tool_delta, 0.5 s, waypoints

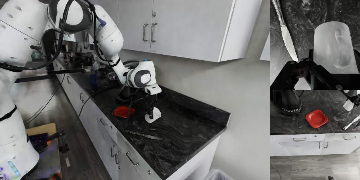R 127 452 717, 18 98 -4, 42 -4 91, 70. Camera 545, 1 37 93, 100 -2 0

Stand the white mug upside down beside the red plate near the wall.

R524505503501553502460
